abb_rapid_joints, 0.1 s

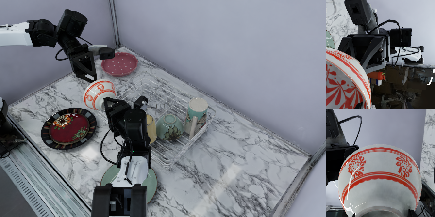R joints 42 90 49 40 -38 90, 262 -20 275, 17 99 -1, -1 -1 -100, 46. L joints -33 96 92 -31 63 -57, 270 50 349, -15 -95 -26, -8 -25 96, 42. Camera -30 -529 865, 50 46 -73, 68 -73 0
T_ROB_R: MoveAbsJ [42.1,89.9,49.5,39.5,-37.6,90.0], vmax, fine, tool0;
T_ROB_R: g_MoveTo 45.7;
T_ROB_L: MoveAbsJ [-33.0,95.7,92.2,-31.3,62.5,-56.9], vmax, fine, tool0;
T_ROB_L: g_MoveTo 41.6;

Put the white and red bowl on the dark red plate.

T_ROB_R: g_MoveTo 0.0;
T_ROB_L: MoveAbsJ [-34.3,96.8,90.4,-28.6,60.4,-58.8], vmax, fine, tool0;
T_ROB_L: g_MoveTo 41.5;
